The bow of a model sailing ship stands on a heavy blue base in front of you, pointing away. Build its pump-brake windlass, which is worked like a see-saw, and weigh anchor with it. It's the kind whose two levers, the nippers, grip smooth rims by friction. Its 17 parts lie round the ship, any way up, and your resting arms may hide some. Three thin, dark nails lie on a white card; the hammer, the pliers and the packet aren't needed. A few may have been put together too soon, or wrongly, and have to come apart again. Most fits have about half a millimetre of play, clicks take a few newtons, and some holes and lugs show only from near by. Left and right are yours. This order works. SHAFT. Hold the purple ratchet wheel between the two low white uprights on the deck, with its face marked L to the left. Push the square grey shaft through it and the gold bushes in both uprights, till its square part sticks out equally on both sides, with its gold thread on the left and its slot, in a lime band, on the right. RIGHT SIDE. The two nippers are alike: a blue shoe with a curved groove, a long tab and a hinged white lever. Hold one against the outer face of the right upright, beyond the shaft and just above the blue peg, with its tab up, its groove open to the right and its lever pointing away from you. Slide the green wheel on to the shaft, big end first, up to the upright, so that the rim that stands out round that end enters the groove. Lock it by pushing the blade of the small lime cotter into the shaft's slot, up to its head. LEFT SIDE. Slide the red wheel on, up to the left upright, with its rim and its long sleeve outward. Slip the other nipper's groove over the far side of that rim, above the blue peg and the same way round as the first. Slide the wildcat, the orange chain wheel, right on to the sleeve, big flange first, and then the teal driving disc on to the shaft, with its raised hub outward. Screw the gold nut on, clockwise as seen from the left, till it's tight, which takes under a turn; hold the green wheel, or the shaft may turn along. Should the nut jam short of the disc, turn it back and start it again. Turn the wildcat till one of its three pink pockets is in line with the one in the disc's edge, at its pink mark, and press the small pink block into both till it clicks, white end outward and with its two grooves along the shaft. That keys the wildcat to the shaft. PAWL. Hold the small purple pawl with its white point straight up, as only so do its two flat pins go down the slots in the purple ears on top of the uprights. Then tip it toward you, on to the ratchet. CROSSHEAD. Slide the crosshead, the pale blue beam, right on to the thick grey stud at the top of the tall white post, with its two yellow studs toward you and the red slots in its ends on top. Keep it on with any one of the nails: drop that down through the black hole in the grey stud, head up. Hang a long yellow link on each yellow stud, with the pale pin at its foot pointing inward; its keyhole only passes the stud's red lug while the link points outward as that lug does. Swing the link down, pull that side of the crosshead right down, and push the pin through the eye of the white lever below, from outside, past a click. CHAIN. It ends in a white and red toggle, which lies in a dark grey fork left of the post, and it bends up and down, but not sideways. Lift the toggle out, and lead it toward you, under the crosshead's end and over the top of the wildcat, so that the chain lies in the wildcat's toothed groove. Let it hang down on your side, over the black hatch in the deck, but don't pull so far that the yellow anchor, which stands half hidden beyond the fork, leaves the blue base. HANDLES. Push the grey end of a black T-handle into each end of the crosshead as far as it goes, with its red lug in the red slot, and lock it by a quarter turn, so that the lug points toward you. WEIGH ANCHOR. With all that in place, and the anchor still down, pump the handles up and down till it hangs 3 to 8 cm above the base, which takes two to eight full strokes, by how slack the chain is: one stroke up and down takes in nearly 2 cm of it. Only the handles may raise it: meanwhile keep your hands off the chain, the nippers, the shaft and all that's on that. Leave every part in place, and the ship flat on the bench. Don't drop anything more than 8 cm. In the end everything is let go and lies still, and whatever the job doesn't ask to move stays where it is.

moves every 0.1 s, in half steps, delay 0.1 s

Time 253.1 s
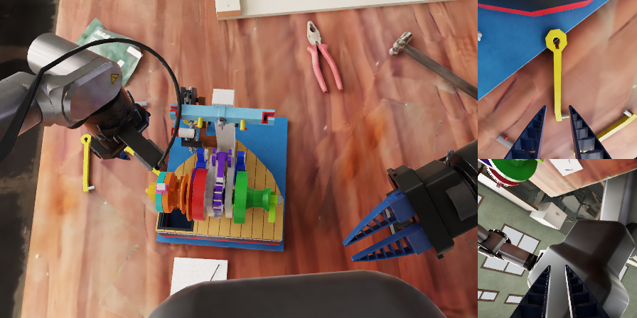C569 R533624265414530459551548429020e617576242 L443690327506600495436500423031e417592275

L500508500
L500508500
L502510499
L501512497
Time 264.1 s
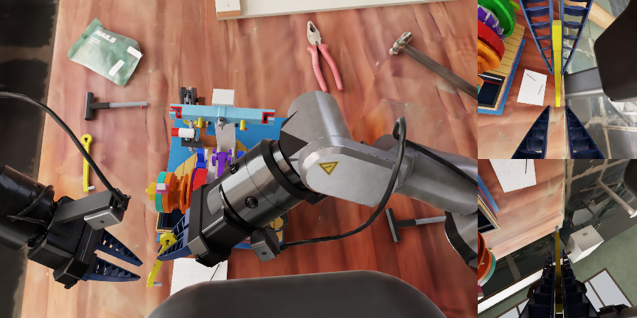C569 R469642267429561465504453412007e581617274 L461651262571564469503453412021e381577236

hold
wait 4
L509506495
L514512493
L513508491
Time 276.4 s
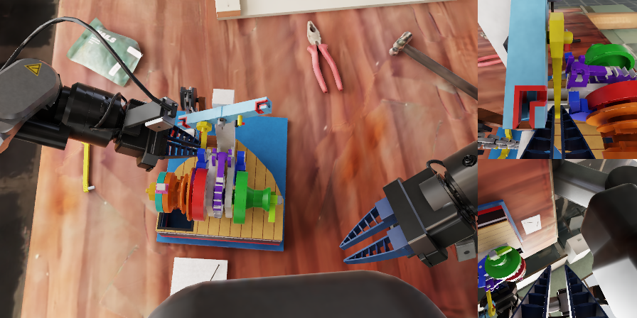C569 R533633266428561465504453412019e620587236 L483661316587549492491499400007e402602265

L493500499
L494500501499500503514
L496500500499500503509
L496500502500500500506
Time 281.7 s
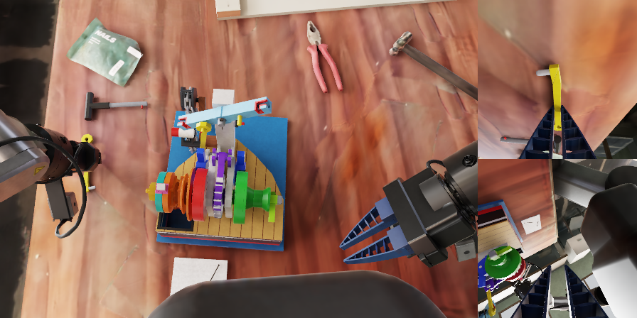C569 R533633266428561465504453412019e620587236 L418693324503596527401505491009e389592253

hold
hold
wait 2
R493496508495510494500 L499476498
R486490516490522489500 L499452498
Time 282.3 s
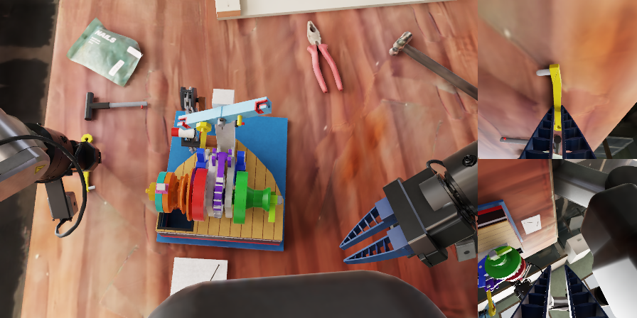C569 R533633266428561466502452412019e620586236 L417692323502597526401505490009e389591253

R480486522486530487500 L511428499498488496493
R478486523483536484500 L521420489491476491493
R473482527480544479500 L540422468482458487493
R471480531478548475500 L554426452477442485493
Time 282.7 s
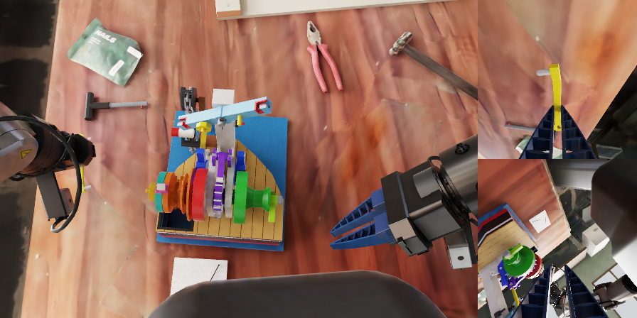C569 R528630271428565476474443422019e619580236 L420680318503598518403507475009e388586252

R469480532482546478500 L568426441473438482493
R468478530483544480500 L570426435472436480493e503482501
R471478526484540481500 L574426433469436480493e502482499
R468478525485536483500 L575426431467436479493
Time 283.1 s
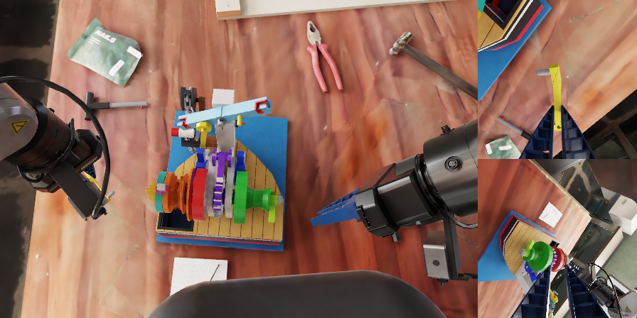C569 R523627278434575490439439449019e617576240 L433667303511599499428507431009e389581253

R472480523487532484500 L577426436468436481493
R473480523488528486500 L581430439466436481493
R476482519489528488500 L592440447463438485493
R476484519490526489500 L596446456461438486493
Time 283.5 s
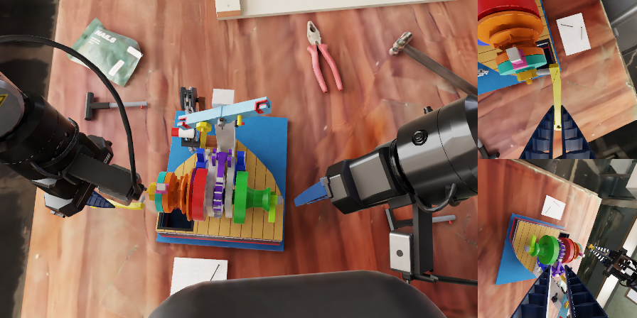C569 R518624283442581497422443474019e614580250 L449653289529594482471490405009e390577252

R481486516492522488500 L603454464461438486493
R483488515493518490500 L604460472461438489493
R488492508495508496500 L606462475458440488493
R495496503 L604462479458440488493
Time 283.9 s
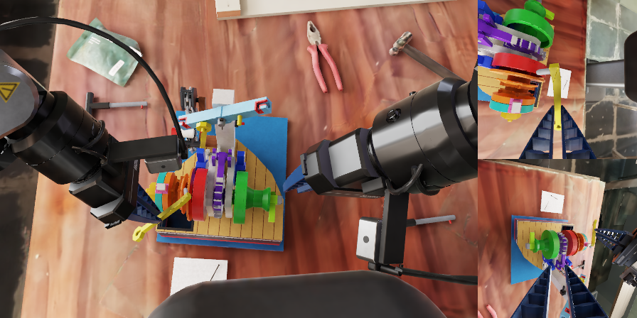C569 R515622286448585500415448491019e609580258 L471644281549583473516461410009e392577255

Re502480495 L601464482456440489493
Re503478492 L601464482456444489493
L592468487459450490493
L584470489463454490493
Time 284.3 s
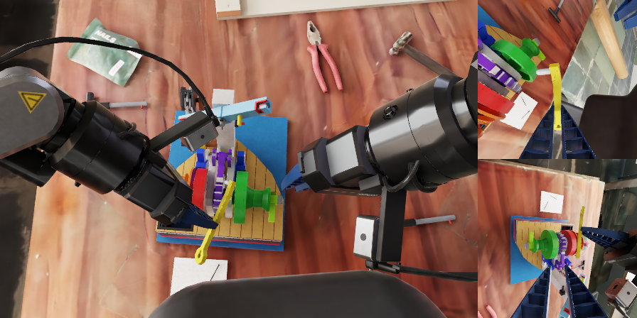C569 R514621286448586500415448491019e609577258 L492637277567569473546432443009e394578258

L571472491469460491493
L563474491471466492493e503510505
L553478493477472494493e503510505
Re501482493 L544482493481478494493
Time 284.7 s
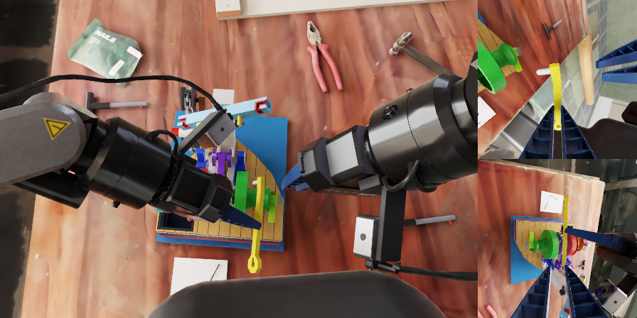C569 R514621286448586500415448491019e609577258 L507632275579558480555419480009e396579259

Re501484493 L523488497491488496493
L509494500
L504496503
L502496504
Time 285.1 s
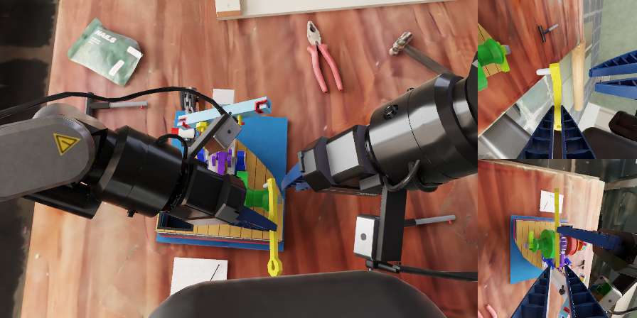C569 R514621286448586500415448491019e609576257 L510631274581556481554417486009e396579260

L502496504
L502496504
L501496502
L501496502
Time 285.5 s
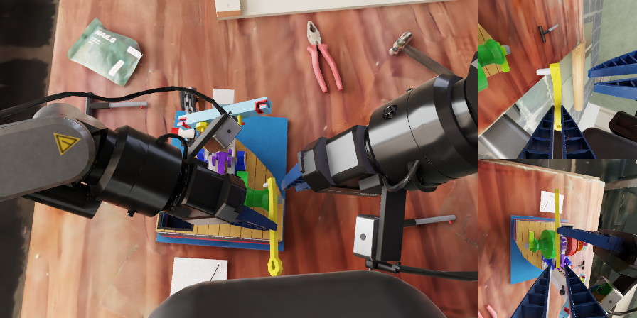C569 R515621286448586500415448491019e609576257 L510631274581556481554417486009e396579260

hold
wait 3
R493512499502502499500
R485524497
R488518495
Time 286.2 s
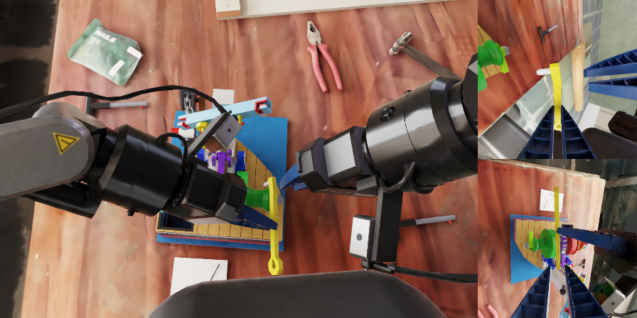C569 R514623286448586501415449492019e609576257 L510631274581556482554417486009e396579260

R489518496
R488520499
R491516496
R494512496
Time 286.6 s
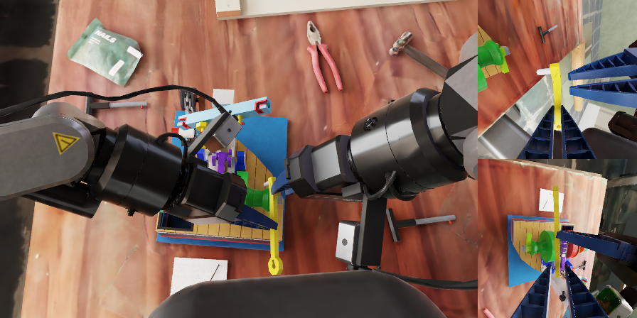C569 R511626286448586501415449492019e608577259 L510631274581556482554417486009e396579260

R493514499
R493514499
R495512498
R494512496
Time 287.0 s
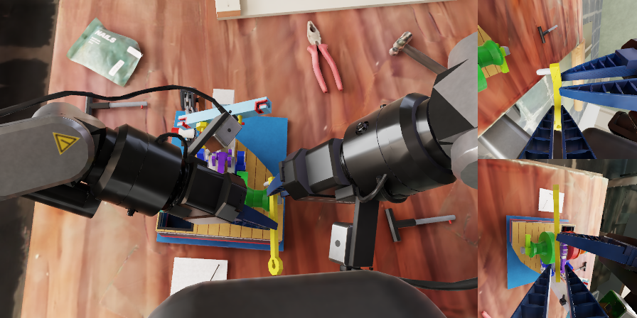C569 R510628286448586501415449492019e607578260 L510631274581556482554417486009e396579260

R492512497
R495510498
R497506499
R499504498
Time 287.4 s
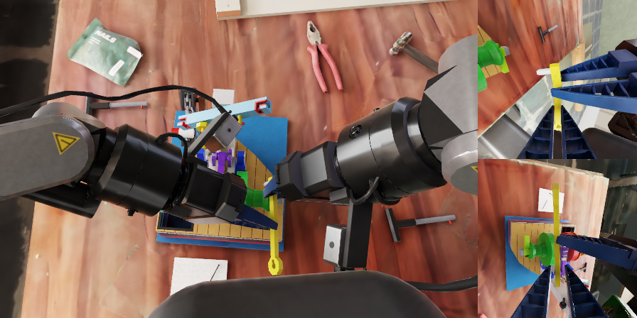C569 R509630286448586501415449492019e606579261 L510631274581556482554417486009e396579260

R499502498500500500481
R499502498500500500481
R500502500500500500493
R500502500500500500494
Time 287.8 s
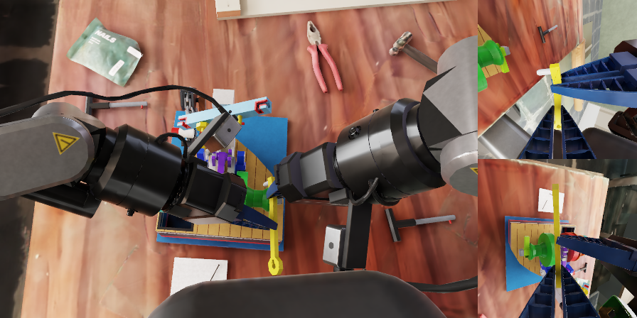C569 R509630286448586501415449492007e606579261 L510631274581556482554417486009e396579260

R500502500500500500494
R500502500500500500494
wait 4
L502500499500500500514
L502500499500500500513
L499500498500500500509
L499502498
hold
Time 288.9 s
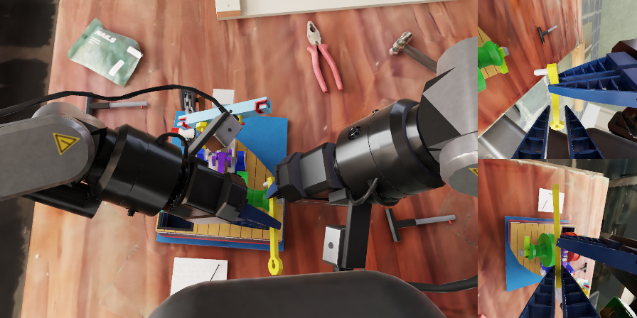C569 R509630286448586501415449492007e607579261 L510630274581556482554417486020e396579259

hold
L481490503
L465478506
L446478516508502498500
L430484517513504495500
L412500520520506495500
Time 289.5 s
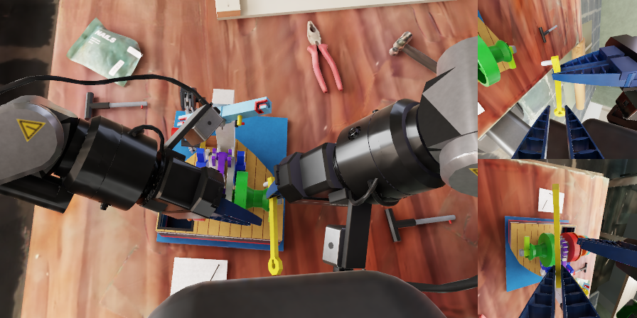C569 R509630286448586501415449492007e607579261 L500627276581556482552417480020e390578253

L400510519527510495500
L387516521530510494500
L379516523534510492500e461510428
L379518523532510493500e470508437
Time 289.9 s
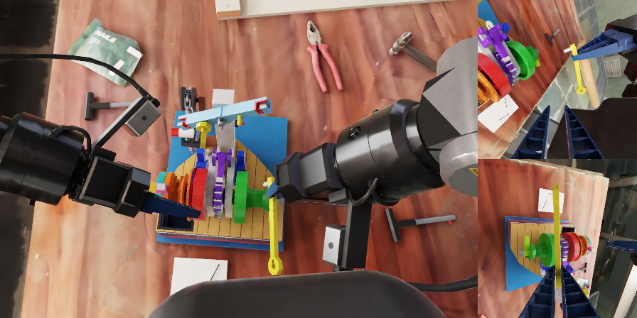C569 R509630286448586501415449492007e606579261 L480629280582555487546421459020e383578242

L385518520529510492500
R503498505495512496494 L395516519528508493500
R507498510492526493494 L404516518526508494500
R509494518494536492494 L418512515522506495500
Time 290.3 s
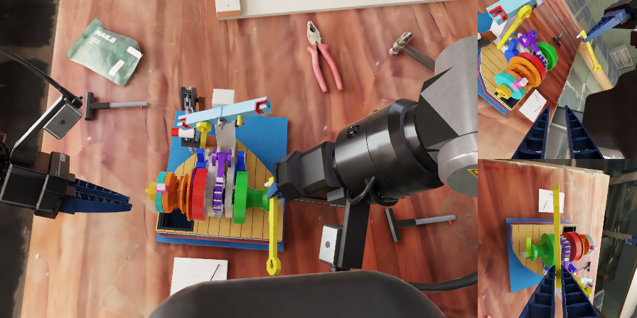C569 R510630287451587503413451502007e605578262 L455632284585552492535432435020e379579231

R512494519490542489494 L427510515519504497500
R514492522488550486494 L440508510516506496500
R514492527486558485494 L449508510513504495500
R513490529486562485494 L473504505508502498500
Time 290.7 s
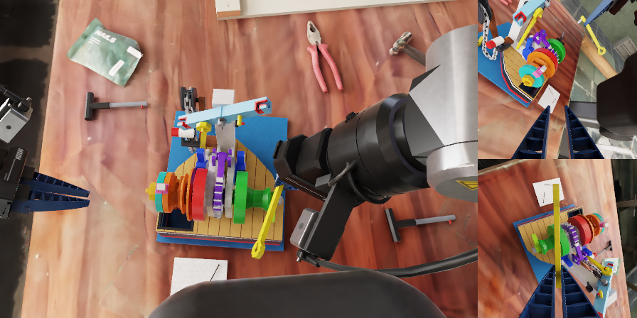C569 R513630290460591509416460535007e602575265 L443634286586551495531440427020e378579229

R515490530485566483494 L492502502
R515488530485566483494e451458527
R514488531485568483494e449454524
R516488532484568481494
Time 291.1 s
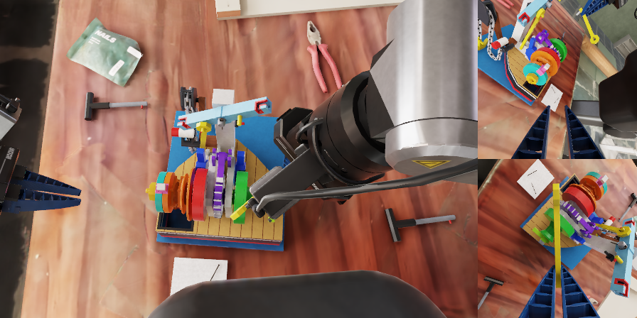C569 R516629296478597513441476577007e594570271 L441634286586550496531441426020e378580229

R514490529485564483494
R513490525486558485494
R514492522486554487494
R514490522489548488494
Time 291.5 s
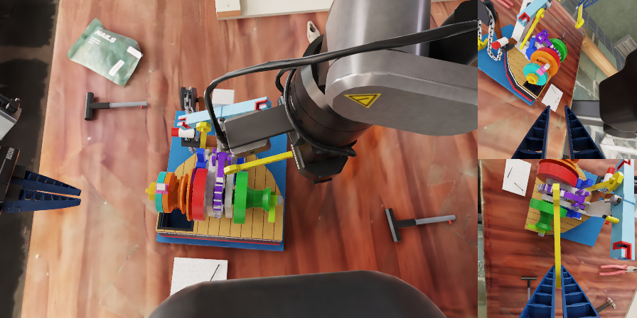C569 R519627301494600507481492598007e583563275 L441634286586551496531441425020e378580229

R513492520490542489494
R509492531494530492494
R507494541497518495494
R504496525499508498494
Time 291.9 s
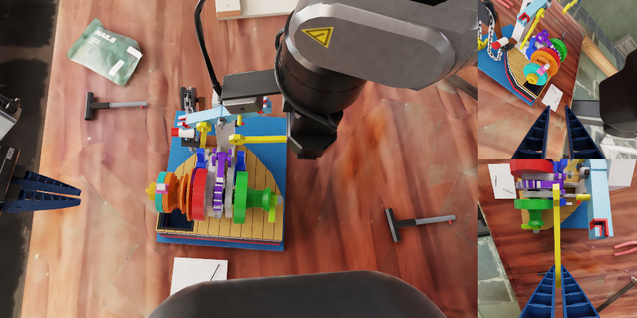C569 R522626306502600500506499600007e576556275 L441634286586551496531441425020e378580229

R502498508
hold
hold
R502498504496500500494
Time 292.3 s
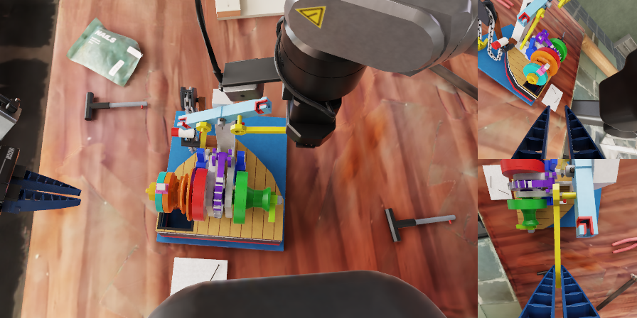C569 R522626308503600500509500600007e574555275 L441634286586551496531441425020e378580229

R501496506491500500494
R503496510
R502498513
R501500511
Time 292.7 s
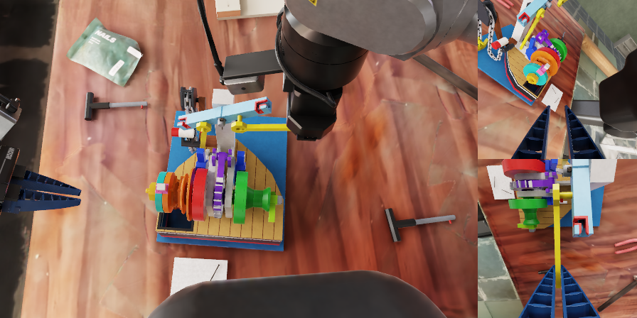C569 R522626309502600496508504600007e573555276 L441634286586551496531441425020e378580229

R500500509
R502500508
R502498508
R500498509
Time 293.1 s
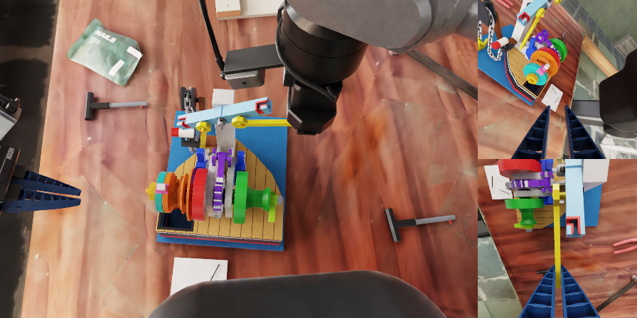C569 R522626311503600496508504600007e572555276 L441634286586551496531441425020e378580229

R501500511
R501500506
Re498492496
hold
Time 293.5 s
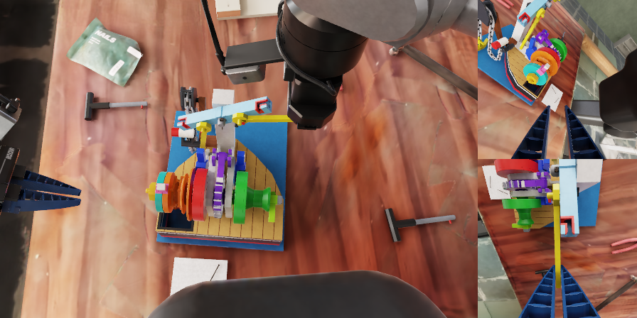C569 R523626312502600496508504600007e571555276 L441634286586551496531441425020e378580229

hold
hold
hold
hold
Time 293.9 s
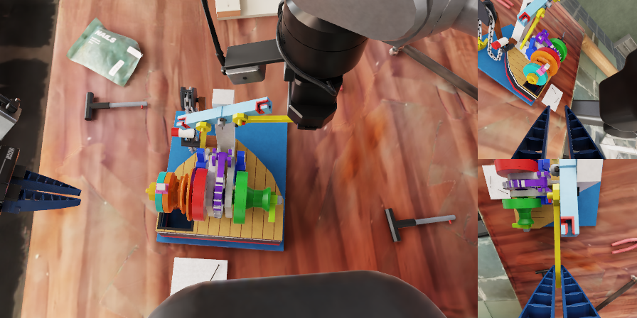C569 R523626313503600496509504600007e571554276 L441634286586551496531441425020e378580229

hold
R499512498503500514494
R499524498504500529494
R501532497503500537494
R500534496501500538494
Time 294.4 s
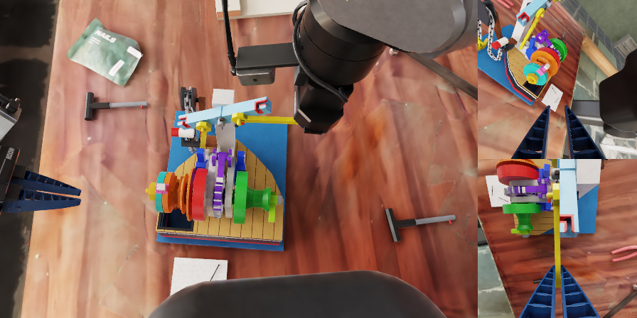C569 R522629313489599498508502600007e579556273 L441634286586551496531441425020e378580229

R500536496500502536494
R498538496500502536494
R498540496502502535494
R497542495501502533494
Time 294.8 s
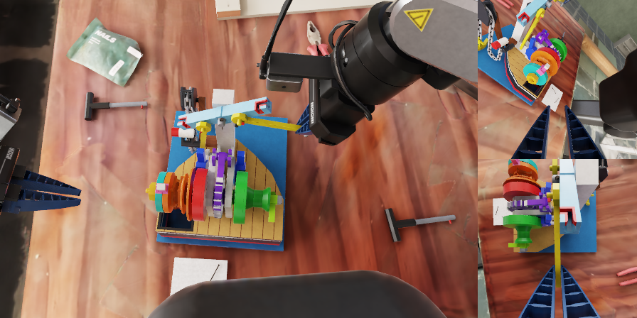C569 R521636313463593501507502600007e593563268 L441634286586551496531441425020e378580229

R494540496499500534494
R491540496500500536494
R489542496500502536494e537554479
R491542496499502534494
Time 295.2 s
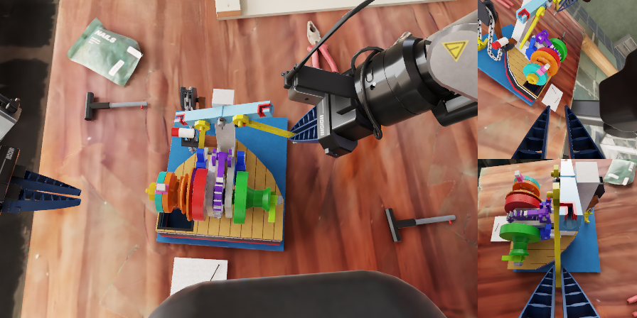C569 R519643313440580502505501600007e602571263 L441634286586551496531441425020e378580229

R487540496498502535494
R485540497497504533494
R483540497498504532494
R481538498499502534494
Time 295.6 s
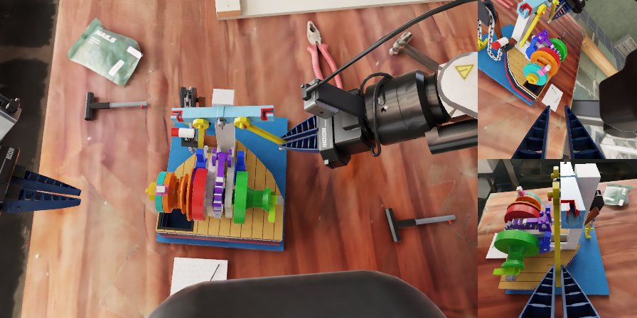C569 R514650313420560504505501600007e607584261 L441634286586551496531441425020e378580229

R479536497500502536494
R477534498499502534494
R477530498498502530494
R479524499498500528494
